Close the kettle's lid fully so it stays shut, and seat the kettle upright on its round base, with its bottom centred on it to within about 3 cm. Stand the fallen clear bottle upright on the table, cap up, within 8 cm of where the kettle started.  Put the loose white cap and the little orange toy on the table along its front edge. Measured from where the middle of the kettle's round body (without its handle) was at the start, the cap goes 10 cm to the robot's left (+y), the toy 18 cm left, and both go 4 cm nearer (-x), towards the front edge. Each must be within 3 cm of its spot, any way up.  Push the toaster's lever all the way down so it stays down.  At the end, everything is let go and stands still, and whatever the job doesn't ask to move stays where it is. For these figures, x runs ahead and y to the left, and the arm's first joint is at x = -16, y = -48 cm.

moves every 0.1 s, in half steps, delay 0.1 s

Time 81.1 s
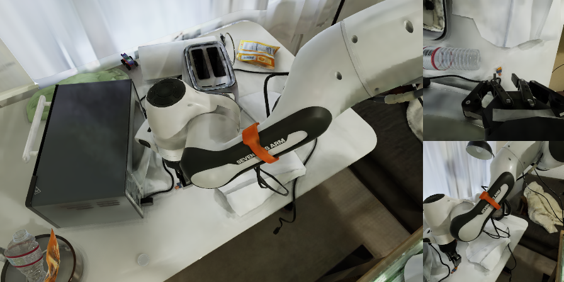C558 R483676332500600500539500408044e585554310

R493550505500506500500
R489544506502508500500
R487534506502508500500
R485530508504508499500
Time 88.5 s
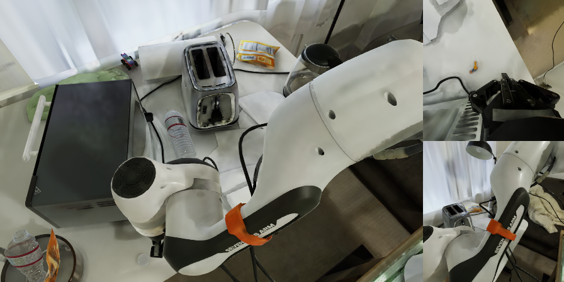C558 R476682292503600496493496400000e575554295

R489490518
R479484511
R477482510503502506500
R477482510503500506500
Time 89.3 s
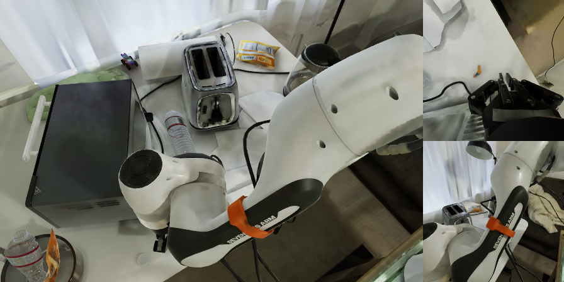C558 R477681295502600495484495401016e577553295

R502464552509542503519
R507476545508536501511
R508484537506534501500
R508486537506532501500
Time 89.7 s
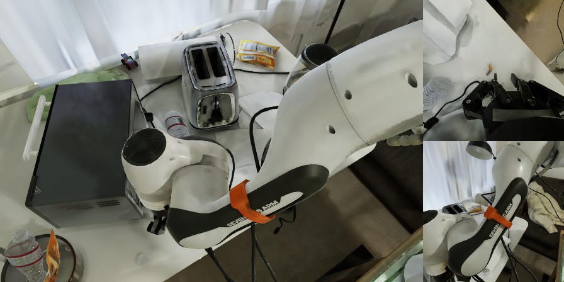C558 R477677304500600498464498407040e579550295

R507486533506528501500
R504484524506520501500
R503484518506518501500
R502484516506518501500
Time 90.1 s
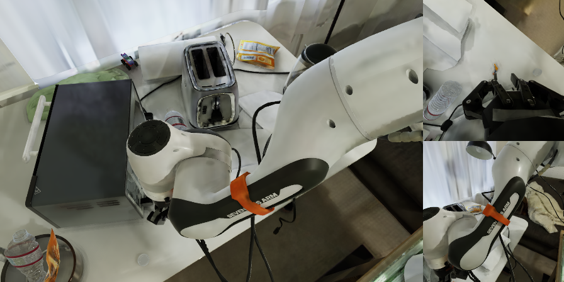C558 R477677309500600499453499412040e579550296

R503484518506518501500
R505484519506518501500
R505484519506518501500
R504486516504514499500
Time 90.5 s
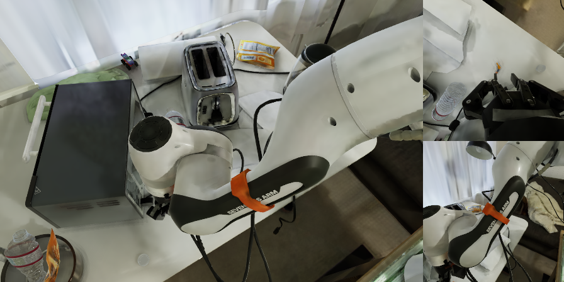C558 R478676312499600500447500415040e579550296

R502486510504510499500
R501488504504506499500
R500488502504506499500
R500488500504504499500
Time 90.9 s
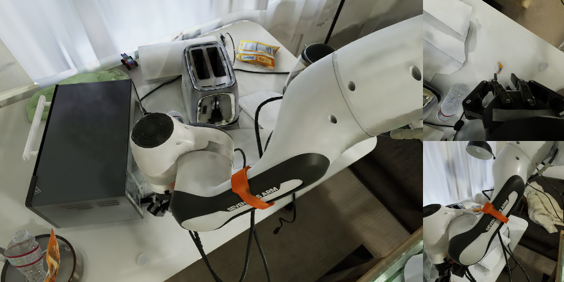C558 R478676313499600500444500417040e580549296

R500488500
R500488500
R502492500
R504496501
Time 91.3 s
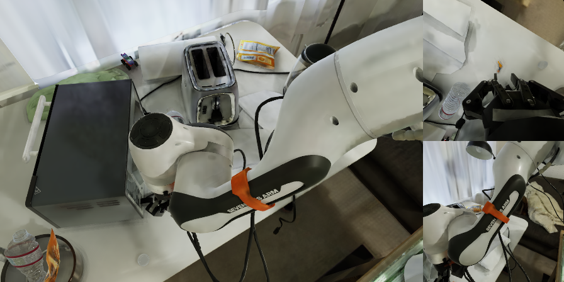C558 R478675313499600502443501418040e580549295

R506500501
R504502501
hold
hold
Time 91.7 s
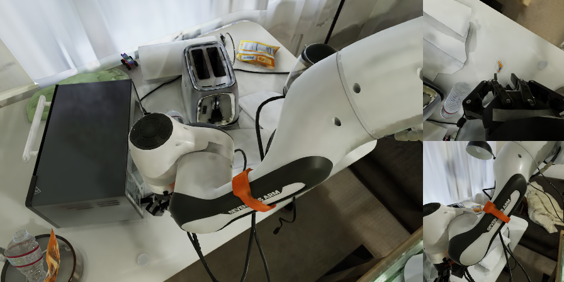C558 R478674313499600502442501418040e580548294

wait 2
R507524495
R513544492496500499500
R515554492
R507560495
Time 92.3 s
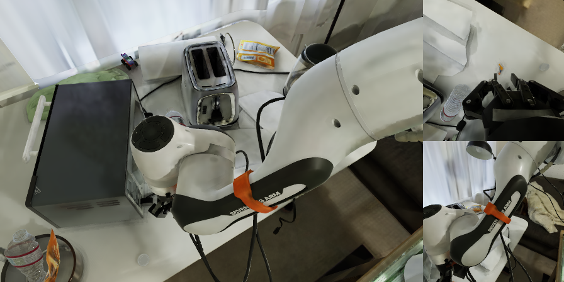C558 R480676312501600502443502418040e580549294

R495558497
R490554498
R486546500499500504500
R486540500
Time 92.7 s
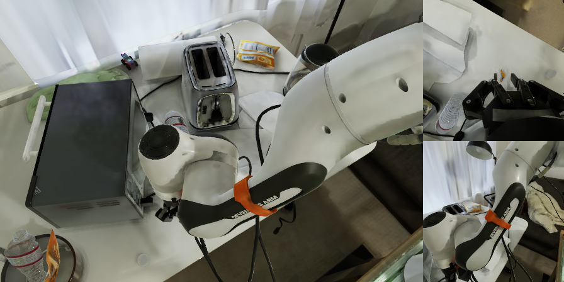C558 R483683311503600500442502418040e578551295

R484536500
R480530501
R480530501
R478530503501498506500
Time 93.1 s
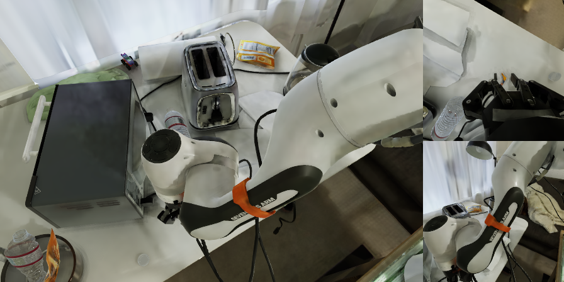C558 R484686311503600499442501418040e577552296

R478530503501498506500
R479526505501498506500
R477522506501498506500
R477518506501498506500
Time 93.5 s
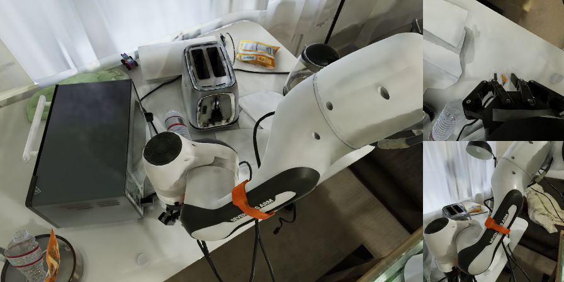C558 R484688311503600499442501418040e577553296

R477516506501498506500
R475514506501498506500
R475514506501498506500
R479514505
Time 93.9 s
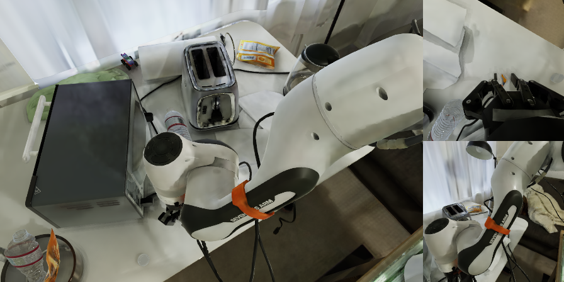C558 R483689311502600499442500418040e577554296

R484512504
R490508503
R494502503
hold
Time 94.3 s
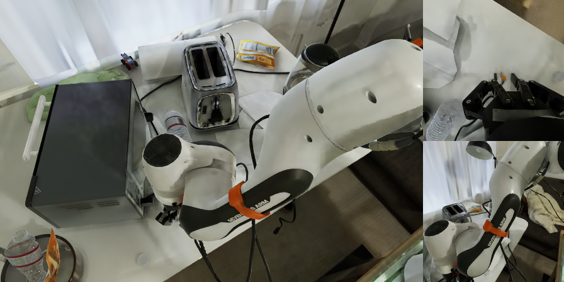C558 R481691311501600499443500418040e576556297

R500496500
R504498499
R504498499
R504498499
R504498499
R504498499
R504498499
R504498499
R504498499500500500460
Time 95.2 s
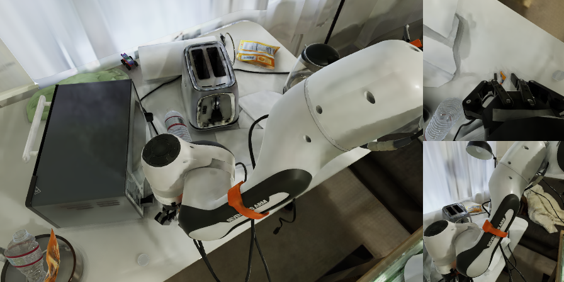C558 R481691312500600499443500418040e575556297

R504498499500500500460
R504498499500500500463
R506498499500500500473
R506500499500500498482
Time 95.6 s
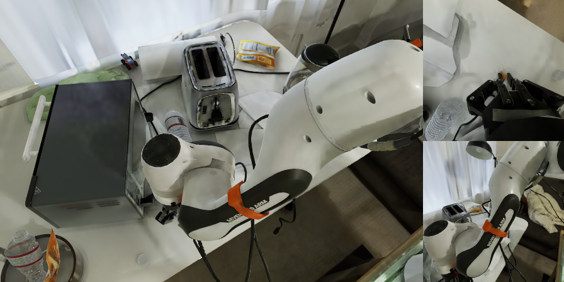C558 R480690311500600499443500418016e575556297

R506500499500500498486
R506500499500500498486
R506500499500500498486
R506500499
R506500499
R506500499
R506500499
R506500499
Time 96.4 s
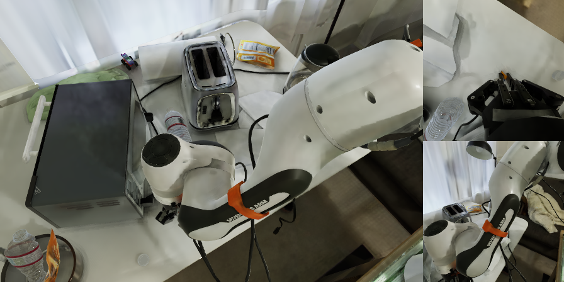C558 R481690311500600499443500418015e575556297

R504500499
hold
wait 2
R502460500
R502420498
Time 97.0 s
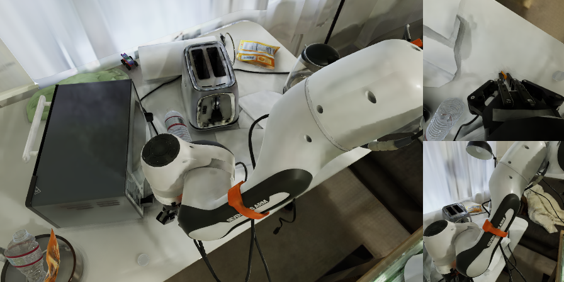C558 R481690311501600500443500418014e576555297

R483408482
R468406462
R450436439
R438466424
